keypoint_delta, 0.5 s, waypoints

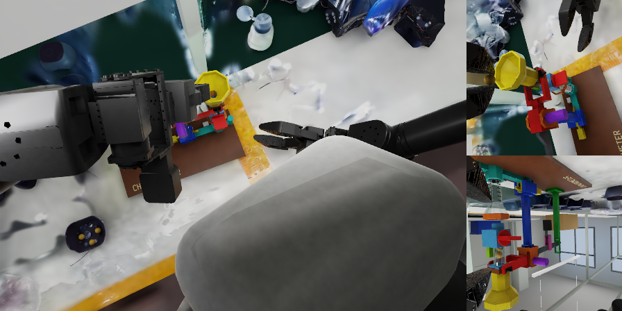R 55 732 210, -98 -8 18, 8 -100 2, 84. L -71 530 231, 18 85 49, -98 18 4, 14. Camera 873, 0 98 20, 100 0 0

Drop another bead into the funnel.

R500500500500496500500505500 L529539529512500495485506496
